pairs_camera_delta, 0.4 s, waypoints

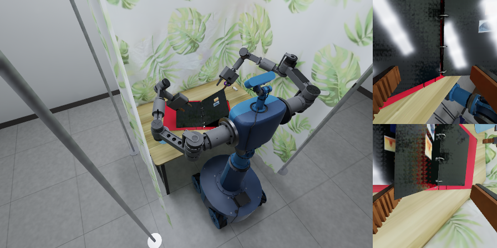R 277 -302 1518, -57 75 34, -76 -33 -56, 68. L 3 -121 1426, 66 37 66, 74 -44 -50, 68. Camera 1166, 0 -63 -78

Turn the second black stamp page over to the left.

R: position x=-25 y=-10 z=-18 rotation rx=+0.0 ry=+2.0 rz=+4.2 | L: position x=+26 y=-17 z=-19 rotation rx=-0.9 ry=+0.9 rz=+0.4 grip=+1
